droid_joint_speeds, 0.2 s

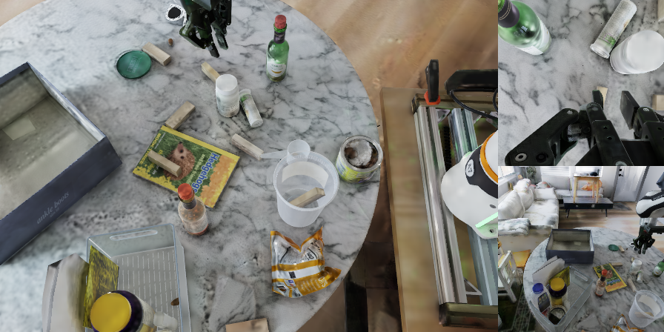R joints -12 32 -17 -95 12 109 0, 537 -256 126, -26 18 -95, 57 82 -1, 22. Camera 428 365 816, 3 -45 -89, -100 -7 0

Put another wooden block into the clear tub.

[-0.14, 0.32, 0.01, 0.45, 0.11, -0.15, 0.11, 0.73]
